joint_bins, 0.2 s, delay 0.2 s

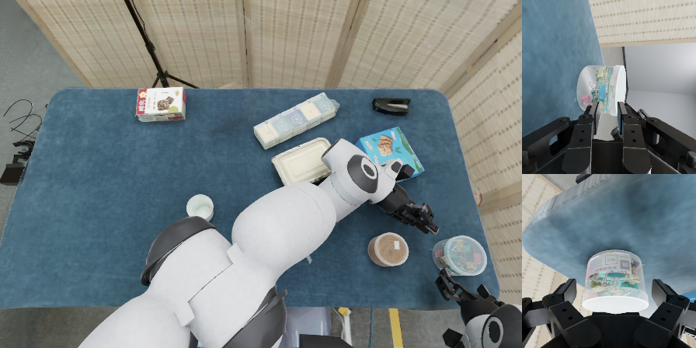R joints -9 -1 -41 -162 136 153 -26, 272 -531 71, 62 -25 -74, 37 93 0, 85. L joints -43 64 -6 -68 -81 115 -7, 398 -456 82, -50 -81 -29, -15 -25 96, 22. Camera 244 -36 821, 35 2 -94, 6 -100 0

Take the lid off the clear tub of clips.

128 128 128 128 128 128 128 255 128 128 128 128 128 128 128 65
